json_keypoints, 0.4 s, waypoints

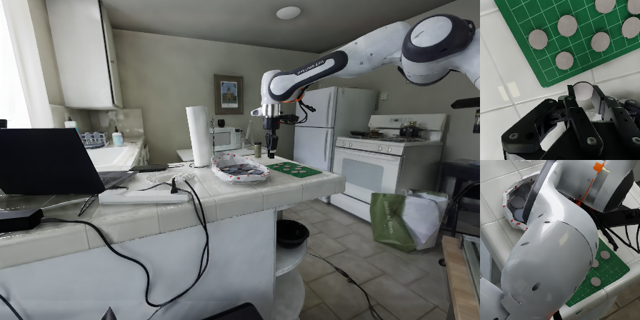R 716 -51 66, -1 1 -100, -74 67 2, 29. Camera 230 694 237, 65 -73 -21, -75 -67 -2
{"arm": {"points": [717.7, -53.0, 185.6, 734.4, -67.6, 65.2, 698.4, -35.0, 66.1]}}

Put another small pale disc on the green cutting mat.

{"arm": {"points": [691.7, -133.4, 178.8, 704.9, -147.3, 58.8, 678.2, -120.1, 58.8]}}
